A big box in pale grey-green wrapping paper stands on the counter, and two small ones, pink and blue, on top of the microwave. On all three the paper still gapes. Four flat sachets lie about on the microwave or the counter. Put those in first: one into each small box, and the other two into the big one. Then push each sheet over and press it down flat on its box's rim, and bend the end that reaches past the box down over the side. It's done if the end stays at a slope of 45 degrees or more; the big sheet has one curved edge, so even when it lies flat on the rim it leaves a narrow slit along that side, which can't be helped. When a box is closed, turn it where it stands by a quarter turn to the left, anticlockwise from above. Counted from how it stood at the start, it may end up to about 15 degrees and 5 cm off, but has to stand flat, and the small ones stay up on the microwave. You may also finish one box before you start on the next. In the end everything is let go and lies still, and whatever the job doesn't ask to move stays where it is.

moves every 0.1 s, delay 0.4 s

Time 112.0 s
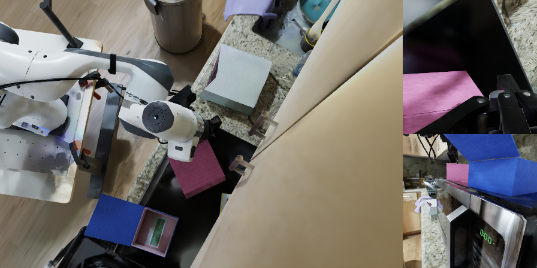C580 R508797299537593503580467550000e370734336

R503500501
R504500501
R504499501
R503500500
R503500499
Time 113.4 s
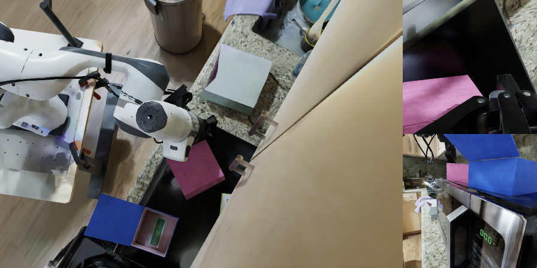C580 R506797300538592503580466549000e367734337

hold
hold
hold
R501496507
R504492514
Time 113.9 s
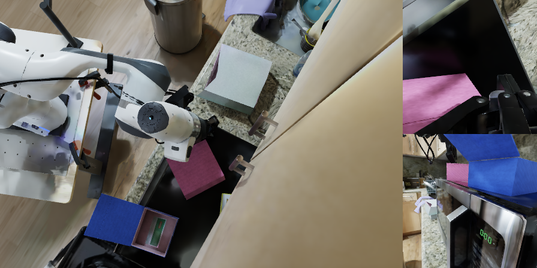C580 R507797300538592503580465549000e368734337

R499481511499501502500
R492473505499502503500
R477470484498504505500
R464470466497506506500
R449478442496507507500
R438485427496507507500
R433495418495506508500
R432503416495505508500
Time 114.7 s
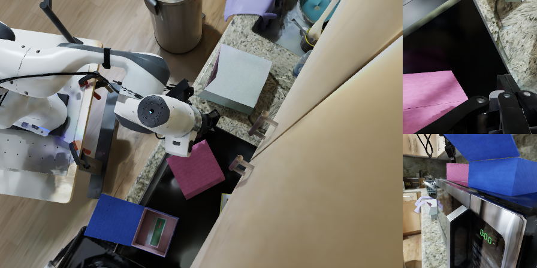C580 R506790301537593504579466551000e367734337

R440515423495504508500
R448524431495503508500
R465532447496502507500
R480536459496502506500
R500530477496501505500
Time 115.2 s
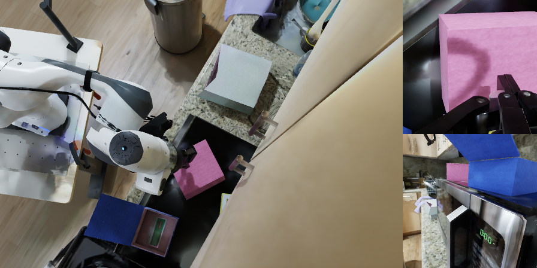C580 R487785273531595498585473545000e363733335

R515523490496501503500
R526514500497494502500
R533505505497489501500
R541500507497480501500
R546499508498474501500
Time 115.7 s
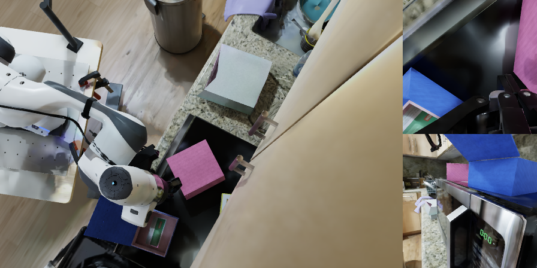C580 R477795256525597495588480543000e364734332

R544500510499472501500
R542500512500473501500
R532500510501479501500
R524499509501484501500
R514498505501490501500
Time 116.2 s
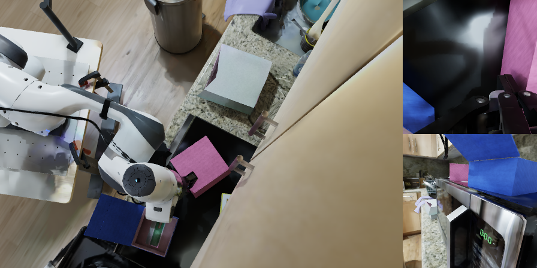C580 R490798259525597496578482560000e372736328

R507498503501494501500
R502498502
R500498502
R499498502
R499499502
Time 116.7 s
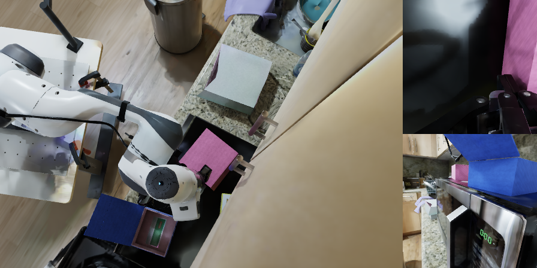C580 R500798262525597502562483576000e381740323

hold
hold
hold
hold
hold
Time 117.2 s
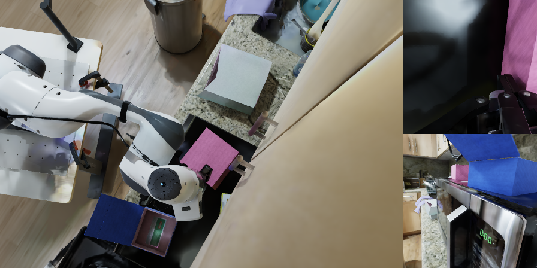C580 R501798263524597503561483577000e381741323

hold
hold
hold
hold
hold
